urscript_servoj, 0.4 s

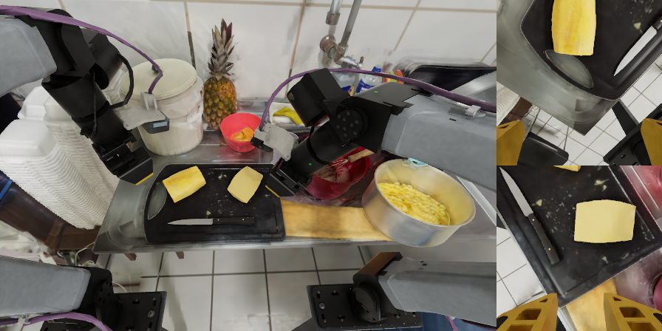R joints 30 67 54 -52 -13 -26, 210 -82 155, 23 41 -88, 86 -51 -1, 31. L joints -5 79 73 -79 7 45, 237 209 183, 8 -13 -99, -78 -63 2, 89. Camera -80 7 532, 66 -6 -75, -5 -100 4
servoj([0.5323, 1.1736, 0.9370, -0.9078, -0.2344, -0.4511]) # right
rq_move(170) # right
servoj([-0.0939, 1.3752, 1.2805, -1.3825, 0.1229, 0.7903]) # left
rq_move(11) # left

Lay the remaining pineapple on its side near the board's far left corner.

servoj([0.5266, 1.1739, 0.9346, -0.9131, -0.2357, -0.4533]) # right
rq_move(169) # right
servoj([-0.0949, 1.3816, 1.2894, -1.3770, 0.1176, 0.7836]) # left
rq_move(8) # left
